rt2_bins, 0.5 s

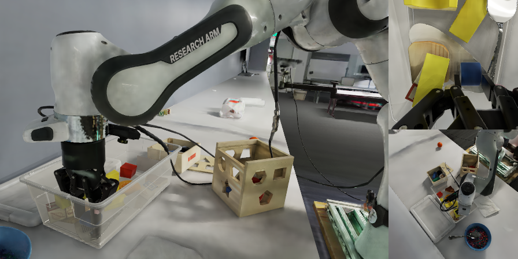R 662 253 35, 0 0 -100, -100 9 0, 37. Camera 365 607 357, 23 -93 -29, -96 -26 8

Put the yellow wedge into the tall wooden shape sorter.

0 131 127 179 123 126 124 147
